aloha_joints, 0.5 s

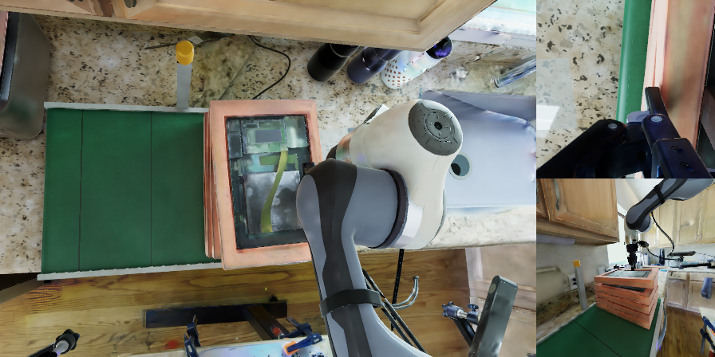R joints -19 0 11 -113 0 112 -13, 544 -82 264, -3 -1 -100, -6 100 -1, 25. Camera 452 199 934, 13 -25 -96, -4 -97 24
[-0.339, -0.007, 0.189, -1.980, 0.008, 1.963, -0.221, 0.28]

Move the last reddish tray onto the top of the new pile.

[-0.336, 0.001, 0.191, -2.032, 0.024, 2.051, -0.177, 0.00]
